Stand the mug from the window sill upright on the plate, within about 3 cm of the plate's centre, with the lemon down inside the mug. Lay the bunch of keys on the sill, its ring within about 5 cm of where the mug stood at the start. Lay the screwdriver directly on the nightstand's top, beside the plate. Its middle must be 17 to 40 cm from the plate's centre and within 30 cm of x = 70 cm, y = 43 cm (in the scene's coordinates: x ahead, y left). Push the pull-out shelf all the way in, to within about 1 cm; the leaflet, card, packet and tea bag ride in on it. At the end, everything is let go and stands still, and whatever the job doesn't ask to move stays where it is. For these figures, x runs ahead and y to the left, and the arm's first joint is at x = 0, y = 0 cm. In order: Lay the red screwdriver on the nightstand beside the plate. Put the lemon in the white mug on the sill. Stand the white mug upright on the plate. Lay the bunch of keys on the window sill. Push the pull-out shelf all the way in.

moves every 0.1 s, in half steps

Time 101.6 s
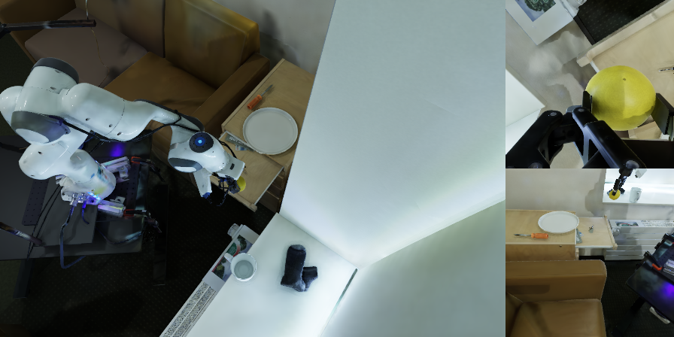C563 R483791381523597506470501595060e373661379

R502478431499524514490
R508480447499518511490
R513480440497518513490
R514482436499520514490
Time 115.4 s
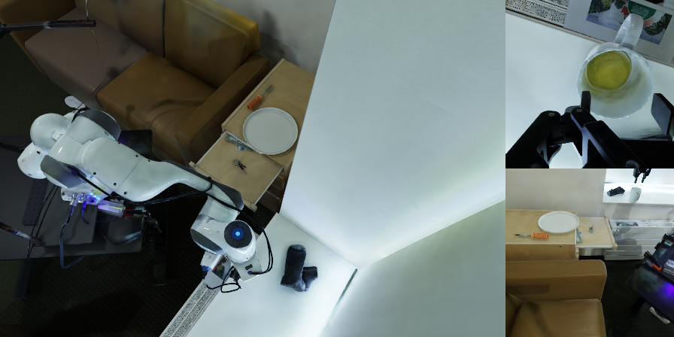C563 R491789305500600499535501594063e391682357

hold
hold
hold
R505508522497500490467
R510514544493500480467
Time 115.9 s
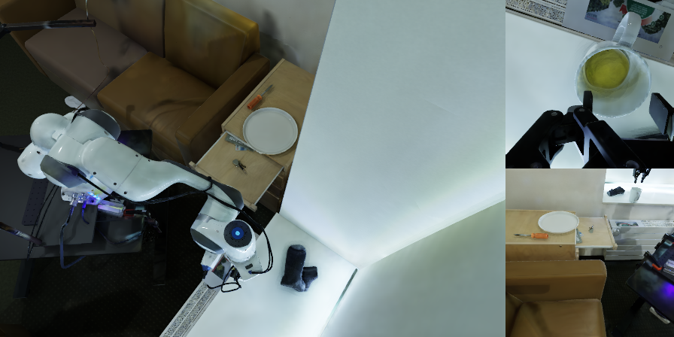C563 R492789306502600499535500594054e390682358

R513528562491500474471
R503534570490502472481
R495526556491504479491
R490530535494504487500
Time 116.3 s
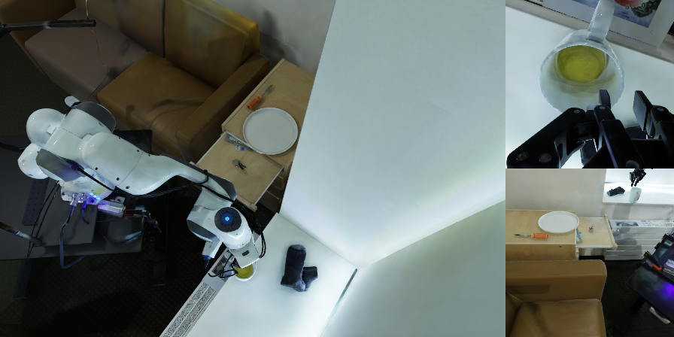C563 R495795314513599496533499594030e389679360

R492532515496504493500
R494534502496504495500
R500534497496504495500
R503534495497504497500
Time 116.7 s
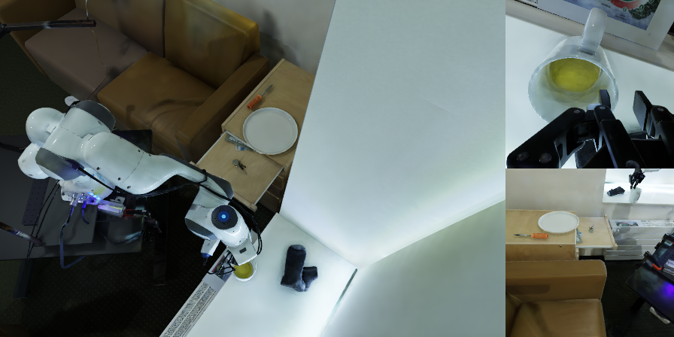C563 R494798316515599496533499594030e389678361

R506536492497504497500
R508534491497504497500
R509534490496504495500
R509532490496504495500
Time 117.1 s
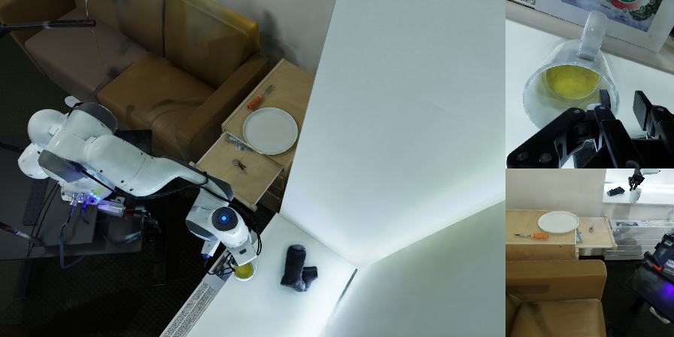C563 R494801316515599496533499594030e390680360

R509530490496504495500
R509524490495504497500
R509518490496504498500
R509512490496504498500
